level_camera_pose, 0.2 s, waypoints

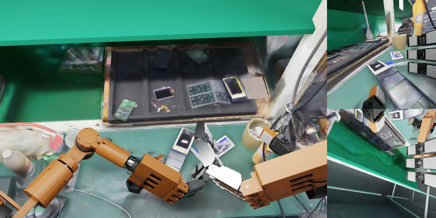R 189 542 281, -3 20 98, 91 42 -6, 84, tips -131 -41 141, -189 -137 129, -165 -167 127, -139 -192 114. L 31 897 369, 18 35 92, 93 -37 -4, 90, tips -131 49 137, -181 149 122, -158 179 122, -130 203 111. Camera 938, 0 84 54, 100 0 0
R547635320497520598591542494084t500500500i500500500m500500500r500500500 L508724342518535592593463496090t500500500i500500500m500500500r500500500

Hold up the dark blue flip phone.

Rm499500500 L508724342518535592593463496089t500501499
